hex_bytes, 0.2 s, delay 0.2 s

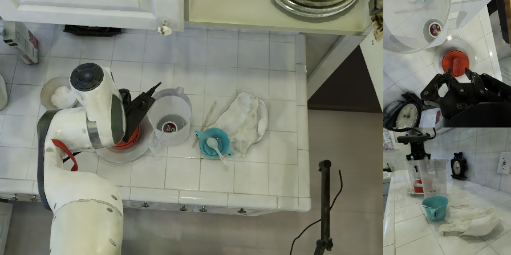R -216 1021 309, -1 100 3, -52 2 -86, 50. Camera 1378, 0 96 27, 100 0 0

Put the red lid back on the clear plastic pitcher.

7FA81382C8008008006D4
